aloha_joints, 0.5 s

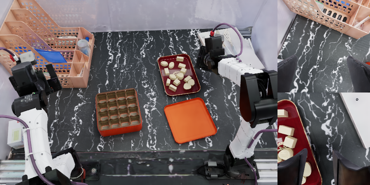R joints 9 102 66 -10 11 19, 455 -256 82, 71 -9 -70, -21 -97 -9, 46. L joints 21 51 51 -33 -3 -1, 265 412 215, 77 33 -54, 40 -92 0, 91. Camera -222 25 929, 53 2 -85, 0 -100 -3
[0.364, 0.889, 0.892, -0.572, -0.045, -0.024, 0.99, 0.157, 1.778, 1.159, -0.176, 0.185, 0.330, 0.50]

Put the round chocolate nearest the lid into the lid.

[0.364, 0.889, 0.892, -0.572, -0.045, -0.024, 1.00, 0.431, 1.705, 1.102, -0.387, 0.372, 0.627, 0.51]
